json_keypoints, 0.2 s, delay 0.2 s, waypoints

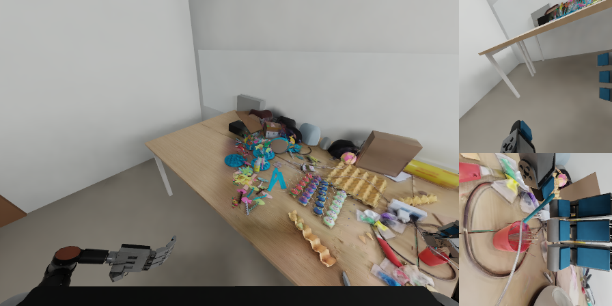R 408 -815 125, 49 -18 -85, -7 97 -25, 0, tips -98 -74 129, -83 -86 116, -52 -90 96, -27 -105 92. L 457 433 -93, 88 28 -37, 28 -96 -5, 144, tips -104 36 147, -157 205 127, -127 221 126, -95 235 127. Base. Camera 123 1 729, 81 0 -58, 0 -100 0
{"right": {"points": [348.4, -793.2, 227.2, 408.4, -824.7, 127.7, 407.1, -805.4, 122.7], "thumb": [-97.8, -74.0, 129.4], "index": [-82.7, -85.9, 115.8], "middle": [-51.6, -90.3, 95.9], "ring": [-27.1, -105.4, 91.5]}, "left": {"points": [350.7, 399.4, -47.6, 479.8, 353.8, -96.8, 434.1, 511.5, -88.3], "thumb": [-104.1, 35.6, 147.1], "index": [-156.9, 204.7, 127.0], "middle": [-126.6, 221.1, 126.3], "ring": [-94.5, 234.5, 126.8]}, "base": [0.0, 0.0, 0.000]}

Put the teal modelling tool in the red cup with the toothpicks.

{"right": {"points": [341.1, -790.6, 221.4, 403.9, -824.4, 124.4, 402.2, -805.3, 118.7], "thumb": [-98.6, -72.9, 130.3], "index": [-82.9, -86.4, 116.3], "middle": [-51.7, -90.3, 96.1], "ring": [-27.3, -105.7, 92.1]}, "left": {"points": [350.5, 399.4, -47.7, 479.6, 353.7, -96.9, 433.8, 511.5, -88.5], "thumb": [-104.5, 35.6, 147.1]}}
